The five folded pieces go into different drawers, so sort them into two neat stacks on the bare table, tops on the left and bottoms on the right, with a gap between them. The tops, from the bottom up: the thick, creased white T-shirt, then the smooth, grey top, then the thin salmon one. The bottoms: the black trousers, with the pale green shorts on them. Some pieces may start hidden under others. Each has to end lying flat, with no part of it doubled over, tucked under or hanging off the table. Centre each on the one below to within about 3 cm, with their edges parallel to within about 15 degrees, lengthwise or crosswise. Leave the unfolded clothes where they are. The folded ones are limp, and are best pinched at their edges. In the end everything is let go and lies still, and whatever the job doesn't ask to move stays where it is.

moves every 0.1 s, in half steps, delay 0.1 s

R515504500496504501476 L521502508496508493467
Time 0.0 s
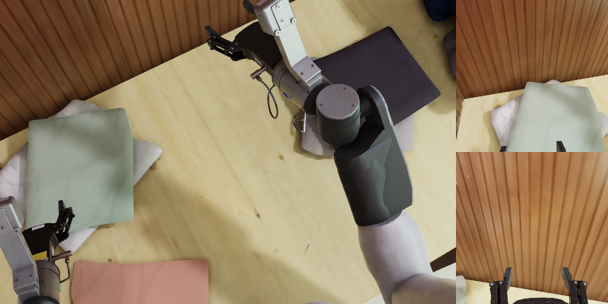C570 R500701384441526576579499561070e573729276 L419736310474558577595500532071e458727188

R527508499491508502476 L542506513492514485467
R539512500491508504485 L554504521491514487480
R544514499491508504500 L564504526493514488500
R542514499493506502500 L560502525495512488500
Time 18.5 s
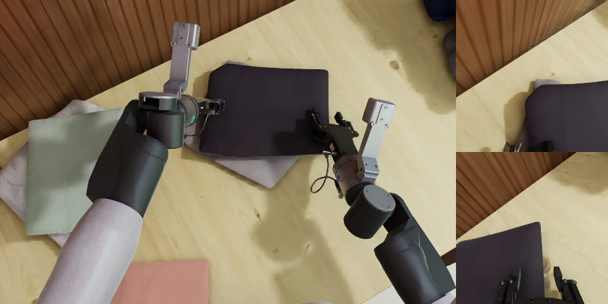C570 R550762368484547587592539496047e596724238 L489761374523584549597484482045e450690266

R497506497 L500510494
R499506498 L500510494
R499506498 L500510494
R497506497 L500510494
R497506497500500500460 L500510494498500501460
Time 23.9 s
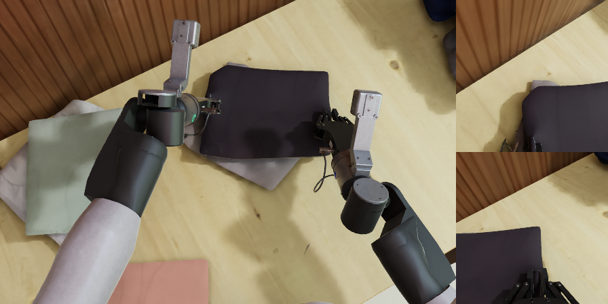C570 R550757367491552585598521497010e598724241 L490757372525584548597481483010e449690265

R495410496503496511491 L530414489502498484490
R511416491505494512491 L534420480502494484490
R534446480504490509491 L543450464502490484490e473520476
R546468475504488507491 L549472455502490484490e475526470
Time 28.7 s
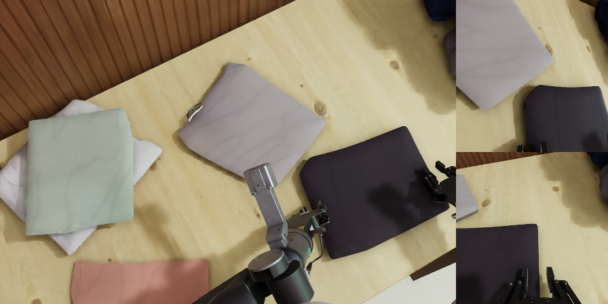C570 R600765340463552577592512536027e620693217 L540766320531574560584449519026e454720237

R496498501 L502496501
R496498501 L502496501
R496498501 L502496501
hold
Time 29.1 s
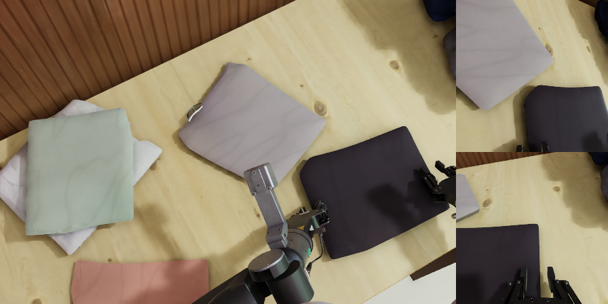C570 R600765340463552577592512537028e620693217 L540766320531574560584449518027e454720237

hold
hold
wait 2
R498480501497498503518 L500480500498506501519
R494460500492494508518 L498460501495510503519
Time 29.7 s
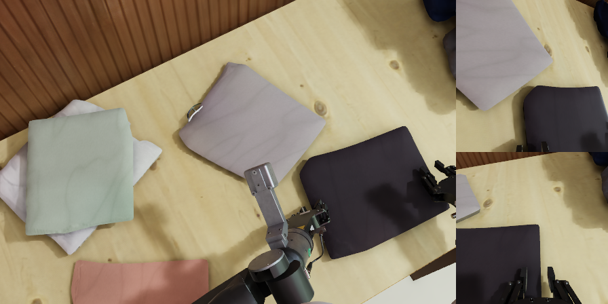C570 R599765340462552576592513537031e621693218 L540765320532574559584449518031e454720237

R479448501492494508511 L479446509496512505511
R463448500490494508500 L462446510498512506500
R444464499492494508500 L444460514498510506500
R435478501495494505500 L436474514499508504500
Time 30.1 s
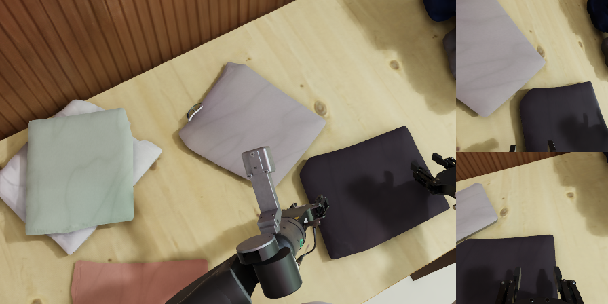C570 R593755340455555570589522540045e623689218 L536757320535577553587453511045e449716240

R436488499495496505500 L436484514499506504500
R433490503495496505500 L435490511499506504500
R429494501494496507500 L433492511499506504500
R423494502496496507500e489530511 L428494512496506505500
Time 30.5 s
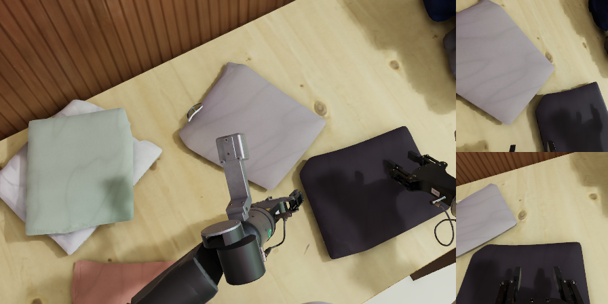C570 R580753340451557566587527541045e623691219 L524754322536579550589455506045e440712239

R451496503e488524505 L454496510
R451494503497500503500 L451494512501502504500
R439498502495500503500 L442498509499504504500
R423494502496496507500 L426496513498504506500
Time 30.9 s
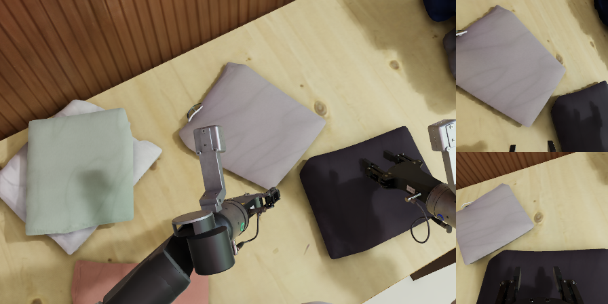C570 R568753340449558564586530541045e622695222 L513753323536581547591458503045e433708238

R452496501496498505500 L452496510
R451494503497498503500 L452496510499500504500
R437496502495500503500 L442496507497504503500
R421492501496498505500 L424496513498502506500
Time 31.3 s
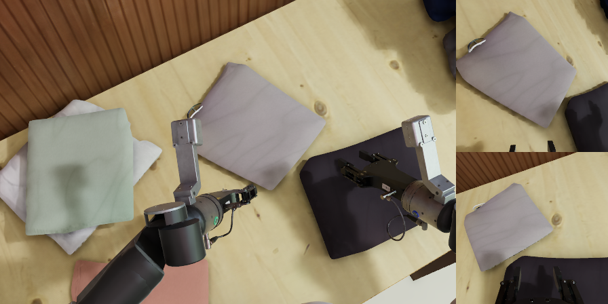C570 R557753340447559561585533541045e620700225 L503752325535582545592460501045e427704235

R448492502 L449498511e485492486
R449494503497500503500 L452498508499500504500e489496487
R439498502495500503500 L442498507499504504500
R421492501496498505500 L427498511499502504500
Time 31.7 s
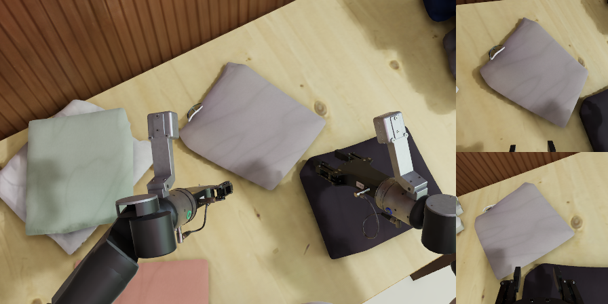C570 R545752340446560559584536541045e617706229 L492752326534583544593463499045e423702233

R449494503 L450498509
R449492503497500503500 L452498510499498504500
R439498502495502503500 L442496509500502506500
R420490503496500505500 L426496513500500508500
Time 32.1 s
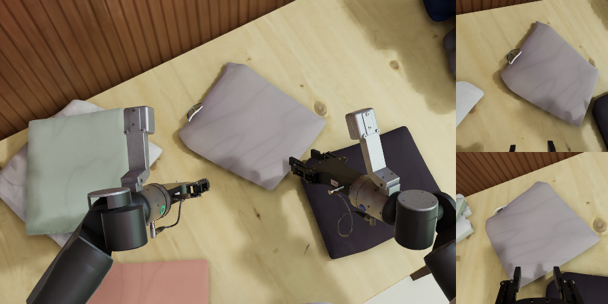C570 R533752340445561557583538540045e611713233 L481751328532585543594465497045e419698231

R448492502e457534513 L450498507
R449494503498502501500e453532512 L452498508501498504500
R437498502496502501500 L442498509501500504500
R421494501495500503500 L427496511500500506500
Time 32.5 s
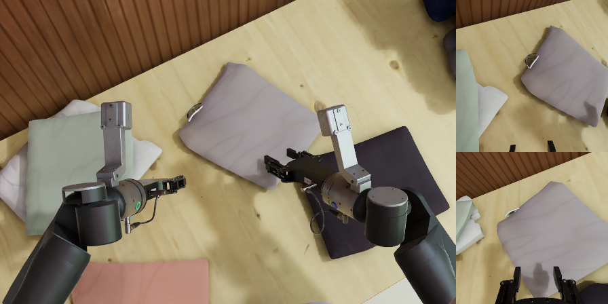C570 R522751340445562556583539539045e602720237 L470751329529586542595469497045e416695229

R449496503 L450496507
R448494502498502501500 L450498507500498506500
R439500502496504499500 L442500509500498506500e482468497
R419494501495502503500e447524535 L427498511500496506500e478462496
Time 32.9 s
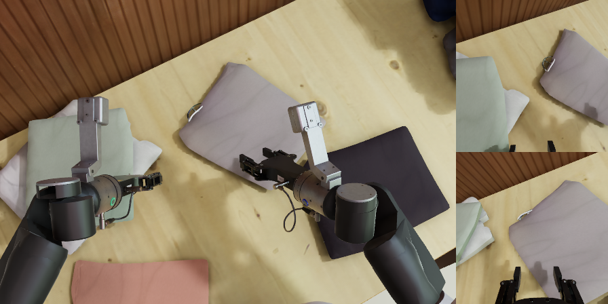C570 R510751341446564555584540537045e593726241 L460750331527586543596472496045e414692227

R448496502e478512534 L448498507500498506500
R448494502498500499500 L451500505500498506500
R439500502497502497500 L442500507500498506500
R419494499496502501500e444514537 L425498509500496508500
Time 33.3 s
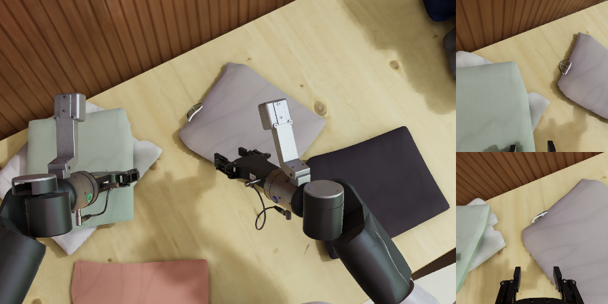C570 R499750341447565554585540535045e584729247 L448750332522587543597477497045e411687227

R448496500e477508537 L453500506e488472499
R448494502498502499500 L453500506501498504500e488470499
R439500504497504495500 L438498506502498509500
R419494499496504499500e443504541 L425498509502494509500
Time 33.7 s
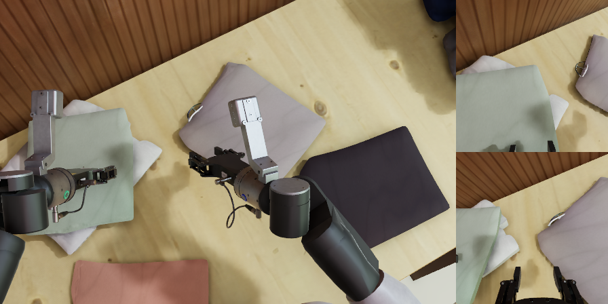C570 R487750341449567554586540532045e576731253 L438750334518588544598481498045e409683226

R449494498e480502542 L455500504
R450496501499500498500 L453500506501496504500
R439502504497504495500 L440500507502496507500
R419496499497504497500 L428500507502494509500e491474502
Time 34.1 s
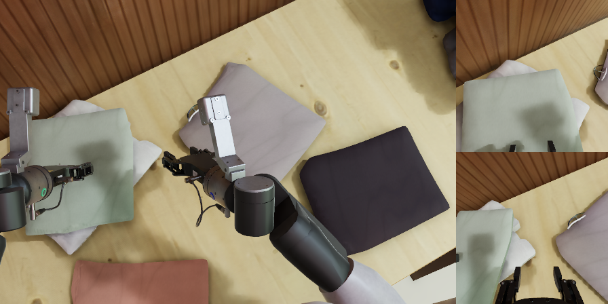C570 R475750341452569554588539529045e567731259 L427749335514588546599485499045e408680226

R449494498e474494543 L453500506500496506500e493476504
R449500498498502499500e480492551 L451502505502496509500
R444510508500504494500 L440508508504496509500
R436510499497504495500 L438512506502494507500
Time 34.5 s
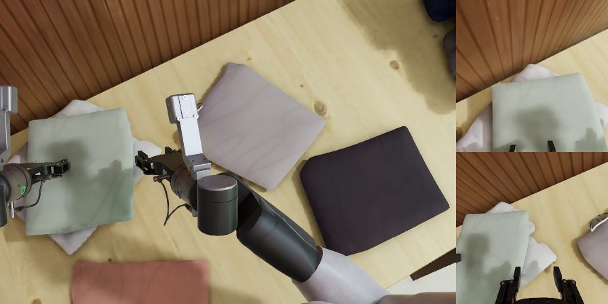C570 R464750342454571554589537526045e559730266 L416750337507588547600491502045e407677226

R448518500497506497500e463486536 L453520504502494507500
R463528500495506495500e481488540 L468528504502496509500
R476528504498504493500 L479532501500496506500
R481520501 L484524500501496504500
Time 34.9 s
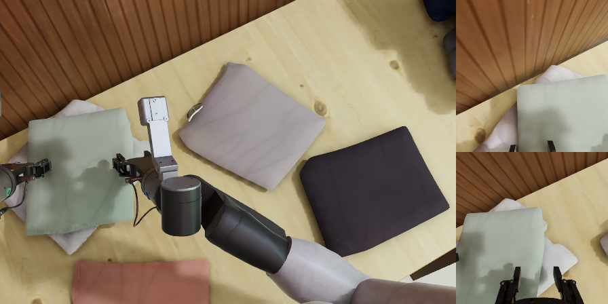C570 R454754342459574553591535522045e552727272 L407753338501587549600496505045e407677226

R486520496 L490522499
R492520498499502498500e509494529 L494522500
R496518499e513494537 L498520499
R501514504 L499518498499498502500
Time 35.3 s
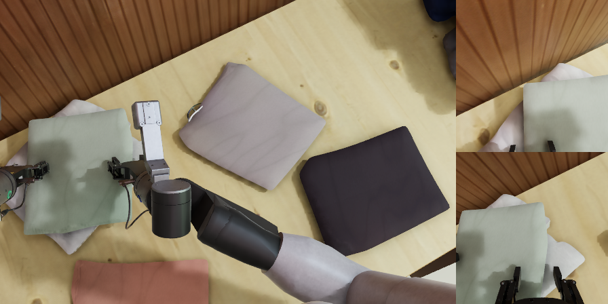C570 R452758341460575553592535520045e551726275 L405757338499587550600498506045e408679227

R501516502 L499520498
R498518499 L499520498
R499518498e508494523 L499520496
R501514496e509494521 L500518494
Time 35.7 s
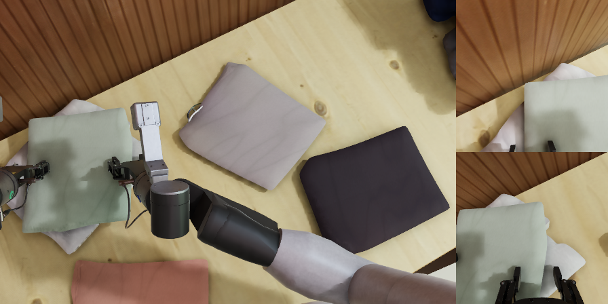C570 R451760342460574554592535520045e552726278 L404758339498586551600499507045e408680227

R504512499 L502516492
R504510499 L502516492
R504510499 L502514492
R505510497 L502514492
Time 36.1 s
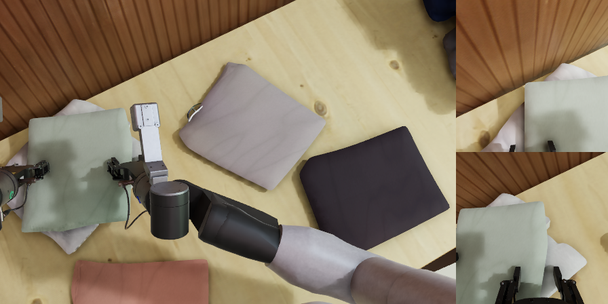C570 R451760342460574554592535521046e553725280 L404759339498586551600499507045e408680227

R505510497 L502514492
R504508499 L502514492
R504508499 L502514492
R502508499 L502514492
R502508499 L502514492
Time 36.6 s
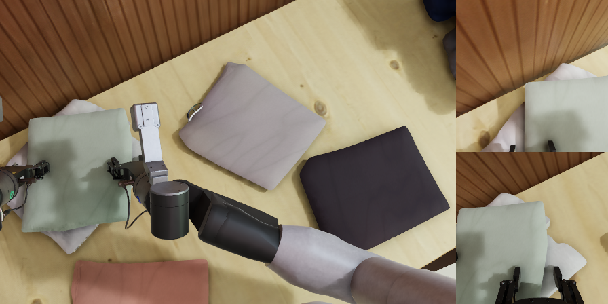C570 R451761342460574554592535520046e553725280 L404759339498586551600499507045e408680227

R502506499 L500514492
R502506499 L500514492
R502506499 L500514492
R502504499 L500514492
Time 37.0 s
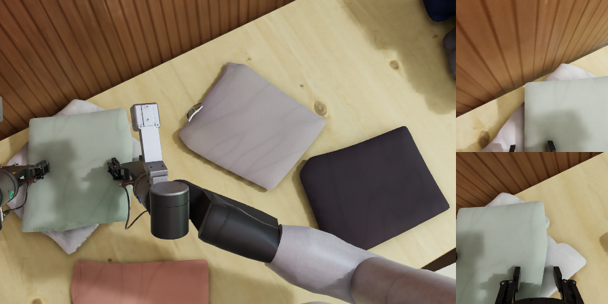C570 R451761342460574554592534520046e553725280 L404759339498586551600499507045e408680228

R507502498499500498460 L498512491498500501460
R511498499499500498460 L494510490498500501460
R512502501499502498467 L489510489498498501468
R506504500498502499486 L497512489496500499487
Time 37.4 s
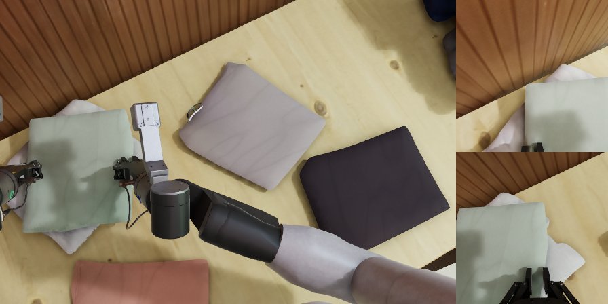C570 R452760342461575553592534521013e553725281 L404759339497586551600499507011e408680227

R502502499500500500489e506498508 L498510491496500501491
R502502499500500500489e506498508 L498510493498500501491
R502500501500500500489 L498510493498500501491
L498508493
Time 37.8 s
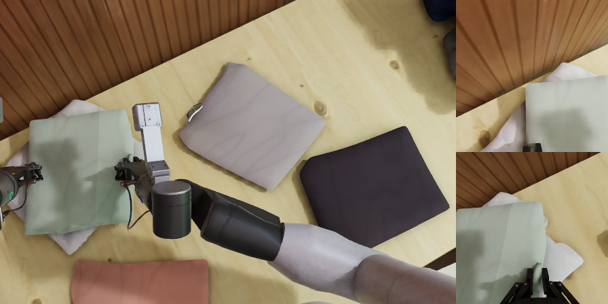C570 R452761342460575553592534520012e554725281 L404759339498586551600499506010e408680227

L497508495
L497506495
L497506495
L497504495
L497504495
L497504495
L497504495
L497504495
R496480499499500504490 L503488497499498496491
R488462499497500510490 L509472496500498494491
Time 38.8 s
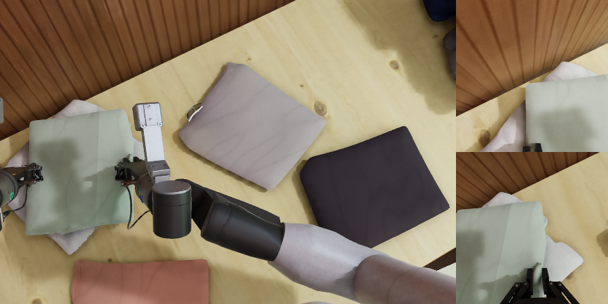C570 R453760342460575553592534520011e554725281 L404759338498587550600499507010e408679227

R485436500497498518490 L516444502503500490491
R485420500496498524490 L525424507504502486491
R510422503495496526490e539502515 L542422507504500485491
R533432501495496526490e562506515 L555430505504500485491
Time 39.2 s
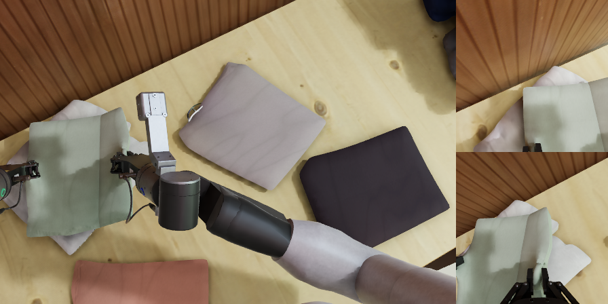C570 R451749341451572549587546519011e556725282 L407750337504587549599491508010e407677225

R555456503499496520490 L567450504505500489491
R565476499500496516491 L572470503505498491491
R563490496497496512491 L572484501505498491491
R563494496497494510491 L570488500505498491491
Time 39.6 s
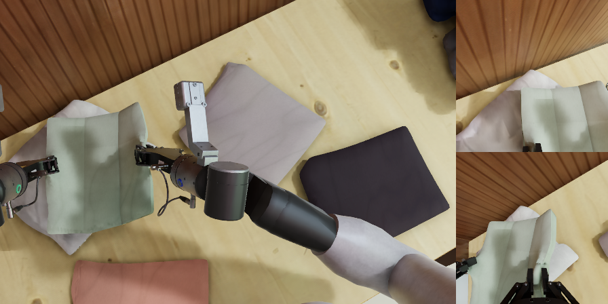C570 R462742341441566546580557520010e571727282 L420743336510586550598483510010e406677223

R565496497499494510491 L573490499505498491491
R572498495499496510491 L577490498504498493491
R543498495498498506491e546498475 L553490502504500495491
R543500495498496506491e544496475 L553490502504500493491
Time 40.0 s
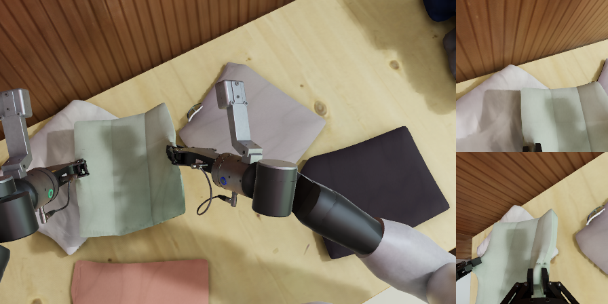C570 R476742341436563543576562522010e587726278 L433743334513585551597478512010e407680222

R555494496499494510491 L564492501504498493491
R574500495498496508491 L581492499505498491491
R545500496 L554492500504500495491
R543498495499496504491 L552492500504500495491
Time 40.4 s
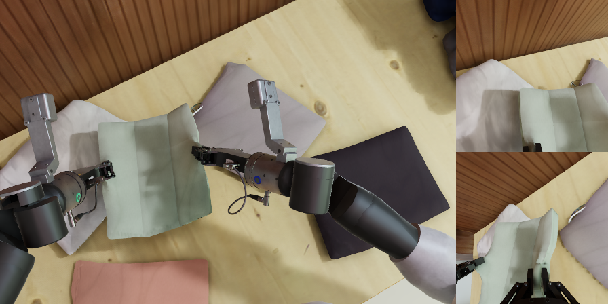C570 R487742340432561541572565523010e599723273 L445743333516584552596474513010e408682223

R555492496500494508491 L565492499502498492491
R573500497498496506491 L583492498503498490491
R547502496 L554492500504500495491
R545500496499498502491 L556492499504500493491
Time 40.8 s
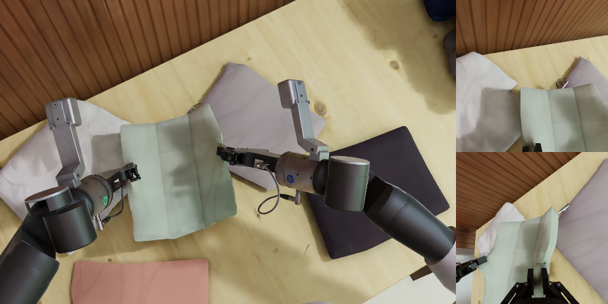C570 R498742340429559539569568524010e611717269 L456743332518583553594470515010e410685225

R555492496501496504491 L565494497502498492491
R572500495501496502491 L582494495503500490491e522534518
R545500496e529478469 L554492498502500494491e516528511
R547502496498498501491e523480469 L557492497502500492491
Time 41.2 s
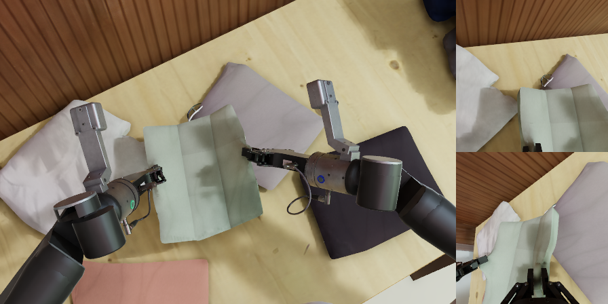C570 R509742339427558537568569525010e620710264 L467743331520582554593466516010e412689228

R557494497499496504491 L569492498505498491491
R571500497 L582492495503498490491
R545502496 L554494498502500494491
R545502496499498502491 L554494498502500492491
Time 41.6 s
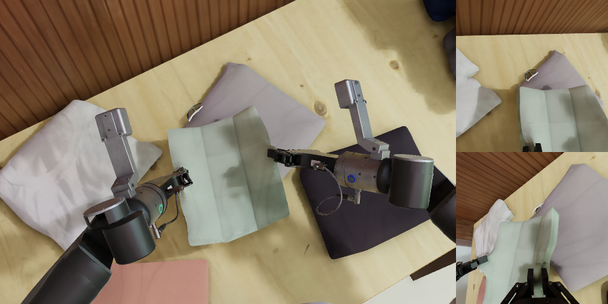C570 R520741339426557536567570526010e626705258 L477743330522580555591463518010e415693230

R557496497 L566496495502498492491
R575504498501498498491 L583492493503498490491
R546502498 L555492496502500494491
R546502498 L555494496502500494491
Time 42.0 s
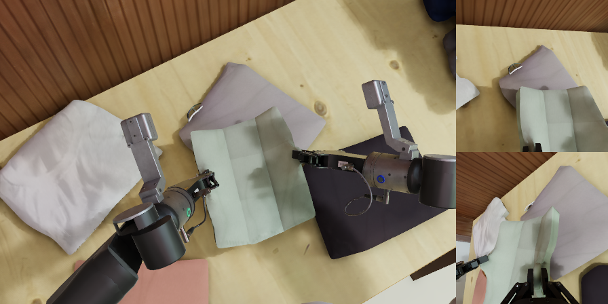C570 R531741338425557534566570528010e630699252 L489743329525579556589458520010e420697234

R561496498502498501491 L568494496502498492491e533530517
R576504496501498498491 L583494493503498490491e540534519
R548502499 L555492496502500492491
R546502498501500498491e500492477 L553492496502500492491
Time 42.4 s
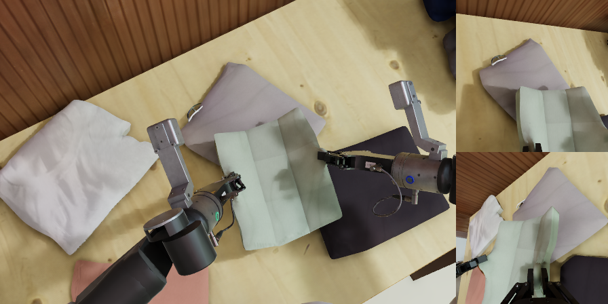C570 R542742338425557533566569530010e632694246 L501743328526578557587455521010e426702237

R559496497502498499491e501486473 L566494495502498492491
R573502497501498496491 L583494492503498490491
R546502500 L553494496502500494491
R546500498501500498491 L551496495502500494491
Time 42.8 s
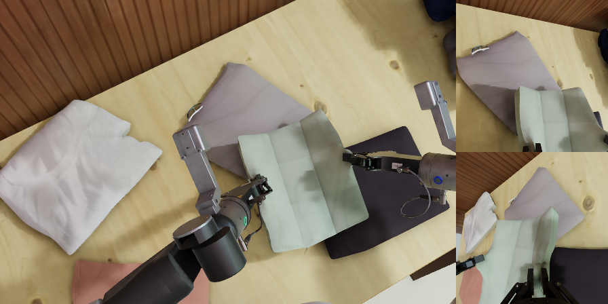C570 R555743337426559533568567531010e634690242 L513743327529576558584451522010e433706241

R558496499503498497491 L566496495502498492491
R575502498504500495492 L581496491503498490491
R546500498 L553496494502498494491e523502521
R546500498501500496492 L552496493500500494491e523498521
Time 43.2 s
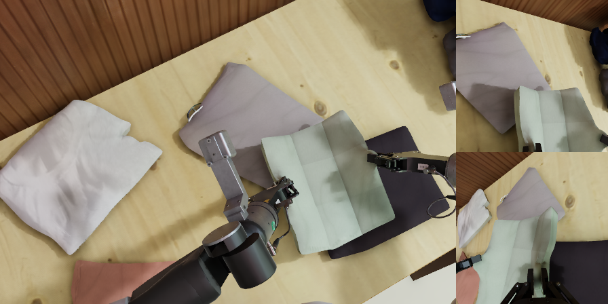C570 R566743337428561533569564533010e635686239 L525743325531574560582447523010e440709244

R558496499504498495492 L566496495502500492491
R575500500504500493492 L579496492503498490491
R544500498 L552496493500498494491
R544512499506500491492 L547506494500500492491
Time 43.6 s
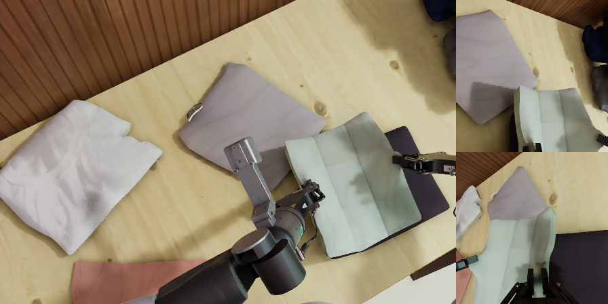C570 R577743336430564533572561535010e636681237 L536744324533572561579444523010e446710247

R556520501509500488492 L555518494504500486491
R556520499507502489492 L556522490501500488491
R539526500507500489492e492514485 L538528492501500490491e514510493
R531530502507500489492e489522487 L524528494503500488491e503510488
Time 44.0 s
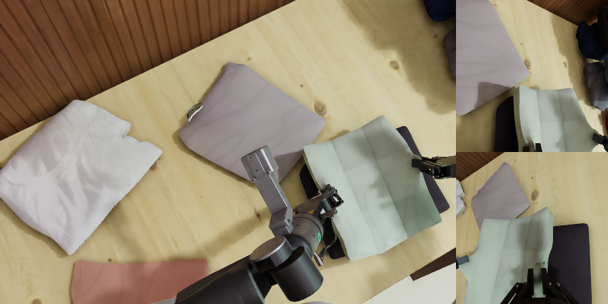C570 R588748336436568536577552538010e636679236 L545748323538569562575438523010e451713246

R520526503508502494492 L512532495502498492491
R514522502508502494492 L509526496500498494491
R506514500 L507512498
R504512499502500499492 L500510500501500496491
